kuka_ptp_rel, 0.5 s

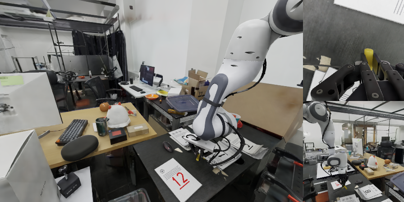R joints 14 48 -4 -127 33 175 58, 476 44 70, 0 0 -100, 99 17 0, 15. Camera 241 588 615, 72 -60 -36, -64 -77 0

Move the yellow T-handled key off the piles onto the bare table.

PTP_REL {A1 -1.71, A2 6.61, A3 1.85, A4 4.54, A5 0.20, A6 2.53, A7 -0.36}
GRIP(0.5)
